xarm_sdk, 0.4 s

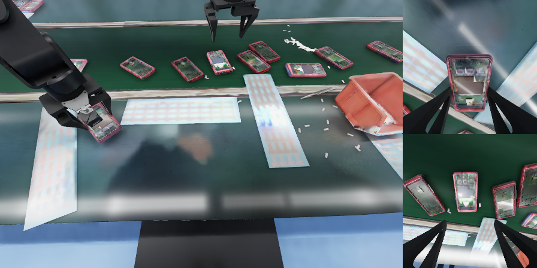R 708 -51 102, -1 0 -100, 24 -97 0, 86. L 446 292 40, -2 -1 -100, -72 70 1, 61. Base. Camera 220 27 355, 50 0 -87, 0 -100 0
right.set_servo_cartesian([708.4, -51.4, 102.4, 180.0, 0.3, 13.8])
right.set_gripper_position(728)
left.set_servo_cartesian([445.6, 292.4, 40.5, 179.5, -1.1, -134.1])
left.set_gripper_position(523)
base.move(0.0, 0.0, 0.0)

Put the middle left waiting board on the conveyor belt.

right.set_servo_cartesian([665.4, -89.8, 112.7, 179.5, 0.4, 13.1])
right.set_gripper_position(733)
left.set_servo_cartesian([472.3, 302.7, 58.9, 179.6, -1.0, -118.9])
left.set_gripper_position(175)
